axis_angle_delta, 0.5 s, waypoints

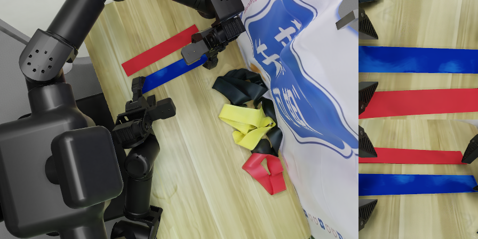R 201 182 55, 22 56 -80, 17 -83 -53, 67. L 408 245 43, -17 -2 -99, -22 98 2, 67. Camera 273 5 1314, 0 4 -100, 96 -26 -1

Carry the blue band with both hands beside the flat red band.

right position: -0.3 -0.9 3.2; rotation: 0.14 -0.91 0.40 0.8; gripper: 6.8
left position: 0.4 0.1 3.3; rotation: -0.32 -0.94 0.06 0.5; gripper: 6.8
